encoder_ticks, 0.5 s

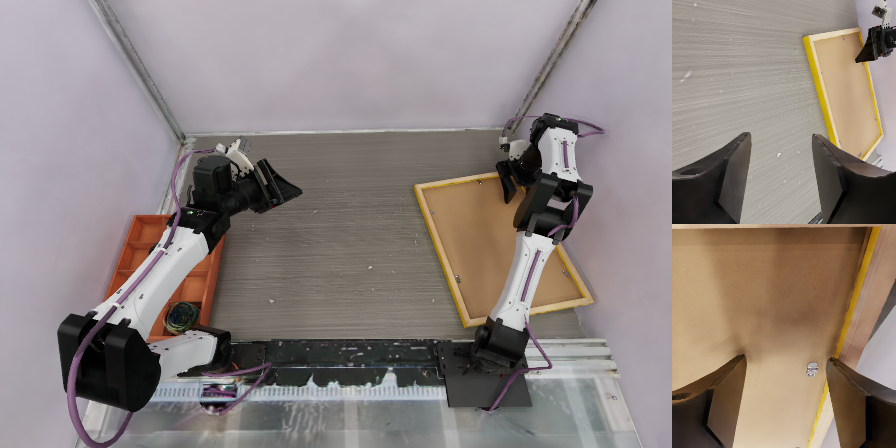R joints -22 152 142 -77 0 -33, 449 -507 26, 6 -3 -100, 19 -98 4, 60. L joints -13 70 51 -9 25 -38, 332 136 230, 69 -59 -42, -17 -69 70, 48. Camera -115 14 859, 50 2 -87, 0 -100 -2
1796,3774,3667,1177,2052,1673,60,1896,2840,2627,1949,2331,1614,48

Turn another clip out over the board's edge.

1778,3756,3665,1181,2058,1653,62,1896,2840,2627,1949,2331,1614,48
